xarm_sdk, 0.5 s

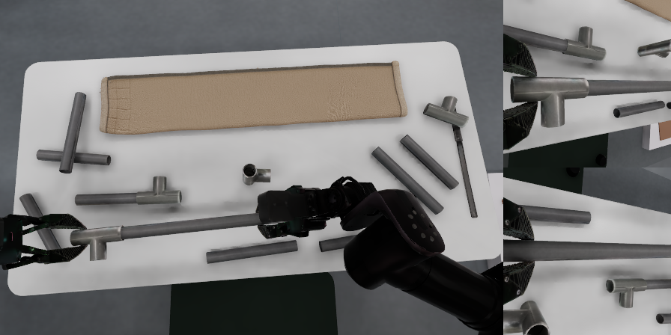R 371 -2 104, -5 52 -85, 100 8 -1, 27. L 337 377 111, 6 -64 -77, -99 -12 2, 32. Camera 318 39 842, 22 -3 -97, -2 -100 3
right.set_servo_cartesian([370.6, -2.2, 103.6, -179.6, -31.8, 94.5])
right.set_gripper_position(242)
left.set_servo_cartesian([336.9, 376.9, 110.7, 178.8, -40.0, -82.5])
left.set_gripper_position(292)

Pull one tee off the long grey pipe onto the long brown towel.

right.set_servo_cartesian([370.5, -2.3, 106.1, -179.7, -32.0, 94.7])
right.set_gripper_position(0)
left.set_servo_cartesian([335.2, 377.2, 110.6, 178.6, -39.9, -82.4])
left.set_gripper_position(0)
